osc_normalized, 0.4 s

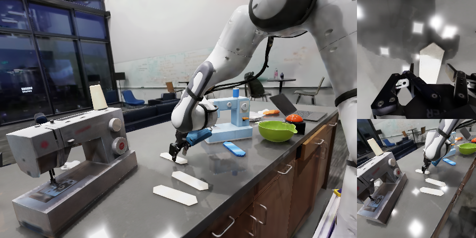R 629 -7 20, 30 3 -95, -10 100 0, 71. Camera 31 491 414, 74 -63 -25, -66 -75 -7

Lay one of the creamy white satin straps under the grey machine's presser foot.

[0.000, 0.000, -0.022, 0.000, 0.000, 0.000, -0.64]
